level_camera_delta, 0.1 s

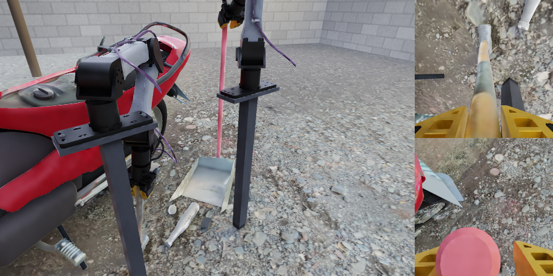R 85 79 1209, -33 72 61, 89 3 45, 40. L -231 571 664, -14 99 2, 96 14 -26, 22. Camera 853, 0 47 88, 100 0 0

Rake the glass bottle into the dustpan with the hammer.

R494494502502498500499 L500500500500500500478
